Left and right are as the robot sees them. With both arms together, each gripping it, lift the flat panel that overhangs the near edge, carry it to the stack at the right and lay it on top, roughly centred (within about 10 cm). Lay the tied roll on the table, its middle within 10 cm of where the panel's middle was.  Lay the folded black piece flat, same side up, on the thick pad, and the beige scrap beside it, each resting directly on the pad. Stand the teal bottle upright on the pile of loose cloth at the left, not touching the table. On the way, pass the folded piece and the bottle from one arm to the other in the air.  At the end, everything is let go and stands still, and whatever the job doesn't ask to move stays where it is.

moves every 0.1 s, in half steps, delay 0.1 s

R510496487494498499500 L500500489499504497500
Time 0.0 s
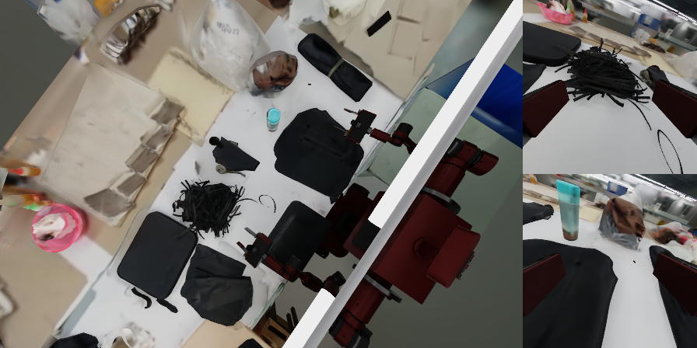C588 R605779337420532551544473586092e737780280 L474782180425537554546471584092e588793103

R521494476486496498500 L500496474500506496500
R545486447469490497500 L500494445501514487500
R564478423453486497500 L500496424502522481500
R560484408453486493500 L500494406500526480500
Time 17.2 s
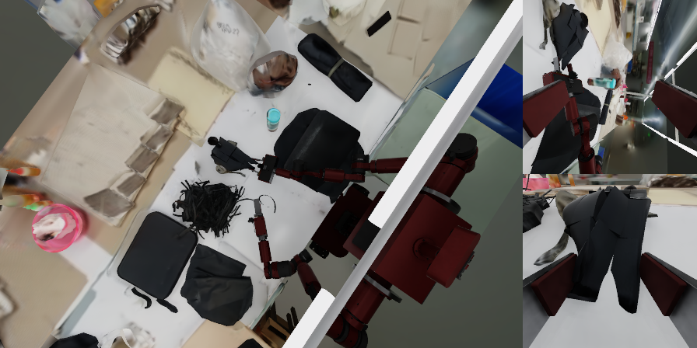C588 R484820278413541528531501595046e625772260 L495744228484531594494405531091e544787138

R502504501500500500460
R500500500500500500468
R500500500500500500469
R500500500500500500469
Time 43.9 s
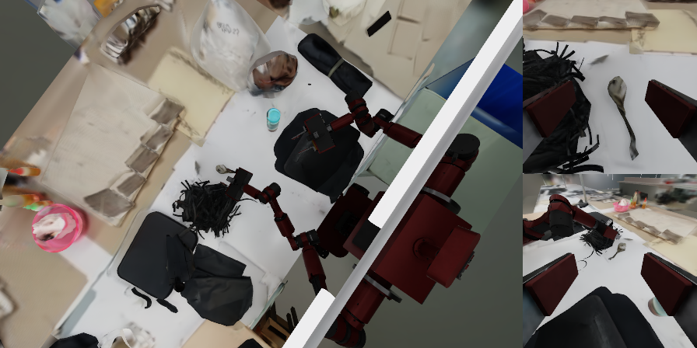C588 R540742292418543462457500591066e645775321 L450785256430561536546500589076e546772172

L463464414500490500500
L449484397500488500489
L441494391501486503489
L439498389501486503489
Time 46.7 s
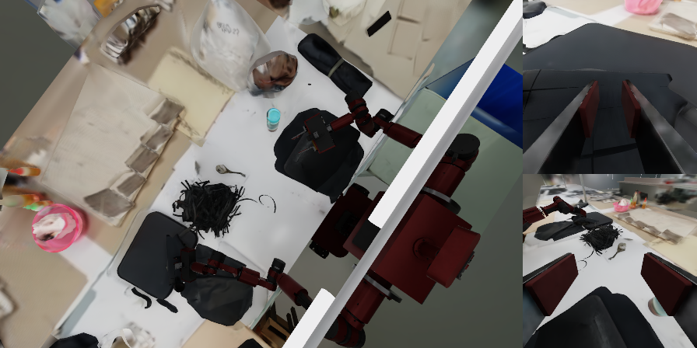C588 R540742292418543462457500591066e645775321 L378800140418558496495500600024e514773125

hold
L500502500
L500506500
L500504500
L500504500
L500506500
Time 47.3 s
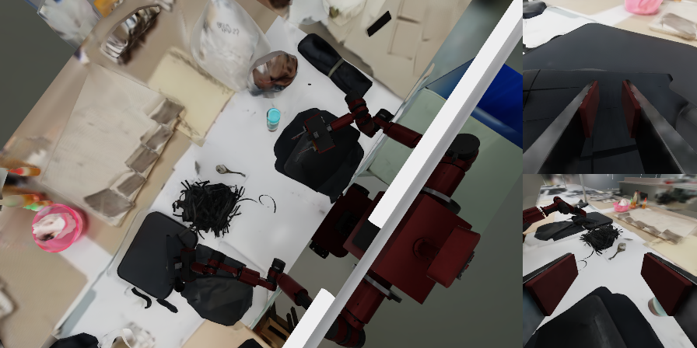C588 R540742292418543462457500591066e645775321 L378801140418558496495500600024e514773125

L500506500
L500506500
L500506500
L500506500
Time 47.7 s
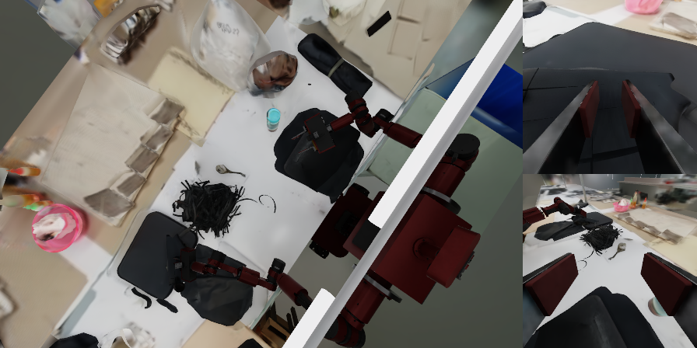C588 R540742292418543462457500591066e645775321 L378802140418558496495500600024e514773125

L500506500
L500506500
L500506500
L500506500
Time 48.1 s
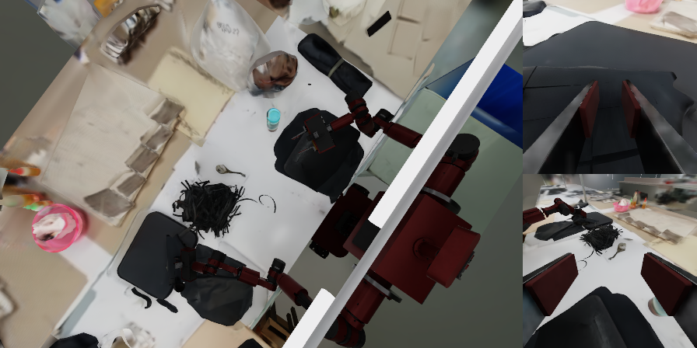C588 R540742292418543462457500591066e645775321 L378803140418557496495500600024e514773124

L500506500
L500508500
L500506500
L500504500
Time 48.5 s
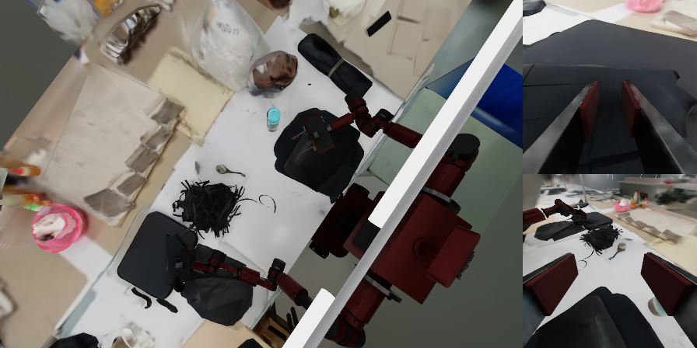C588 R540742292418543462457500591066e645775321 L378804140418557496495500600024e514773124

L500504500
L502506501
L502508501
L500508500
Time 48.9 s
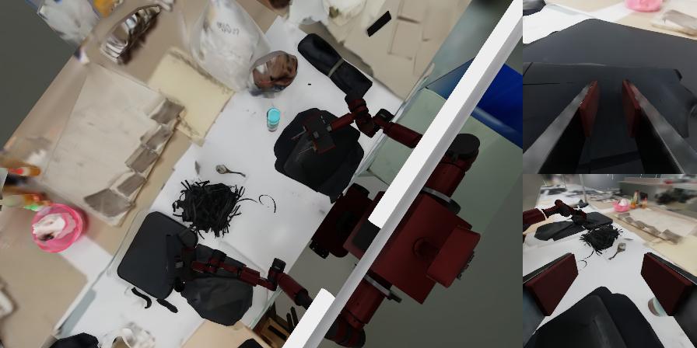C588 R540742292418543462457500591066e645775321 L378805140418557496495500600024e514773125

L500506500
hold
L500504500
L501506498
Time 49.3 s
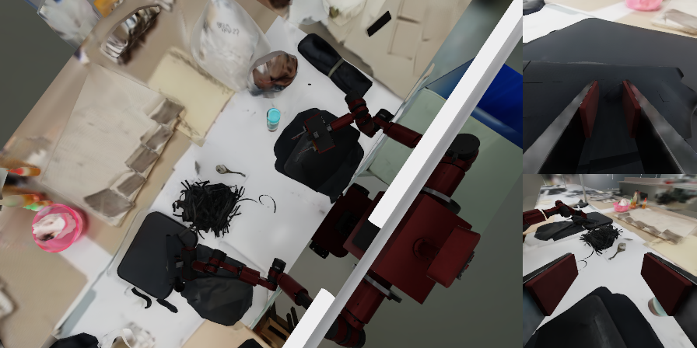C588 R540742292418543462457500591066e645775321 L378805140418557496495500600024e514773125

L500506500
L500508500
L500500500
L500500500
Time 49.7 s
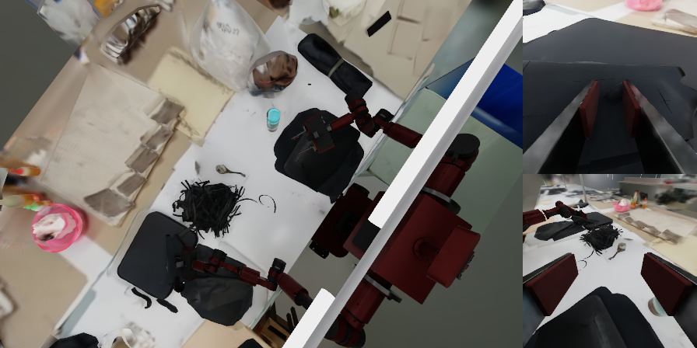C588 R540742292418543462457500591066e645775321 L377806140418557496495500600024e514773125

hold
hold
L496502498
L494502499
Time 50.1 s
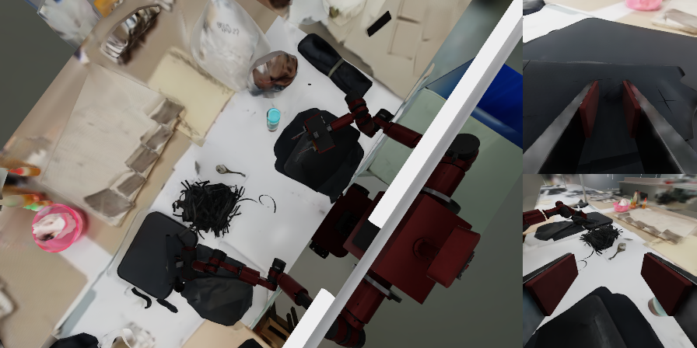C588 R540742292418543462457500591066e645775321 L377806140418557496495500600024e514773125

L485500500
L479500498
L476500496
L475500498499500502500
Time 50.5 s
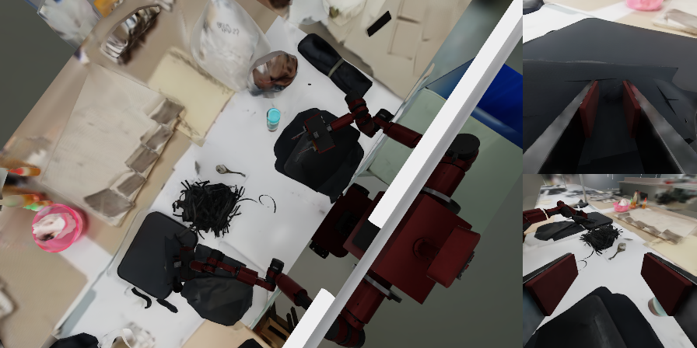C588 R540742292418543462457500591066e645775321 L374807139418557496495500600024e511771125

L473500497
L473500497
L473498497
L475498498501498503500
